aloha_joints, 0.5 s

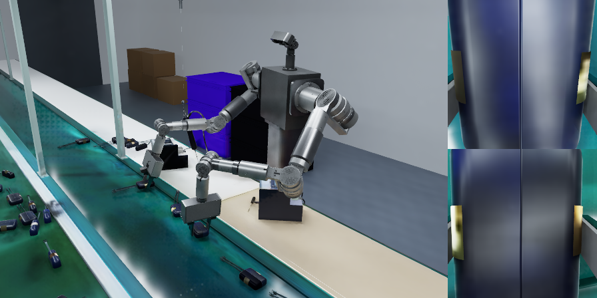R joints 151 -107 -69 -34 -30 72 -5, 692 -185 19, 35 -4 -94, 13 -99 9, 61. L joints -131 -67 144 -79 -52 84 44, 563 341 18, 1 -17 -98, -100 -10 0, 61. Camera 946 1677 876, -32 -88 -34, -94 34 0
[-2.290, -1.165, 2.511, -1.386, -0.909, 1.464, 0.760, 0.77, 2.638, -1.866, -1.205, -0.588, -0.518, 1.262, -0.089, 0.77]

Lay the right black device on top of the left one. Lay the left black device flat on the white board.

[-2.313, -1.153, 2.505, -1.421, -0.925, 1.498, 0.735, 0.60, 2.650, -1.851, -1.289, -0.630, -0.440, 1.330, -0.083, 0.60]
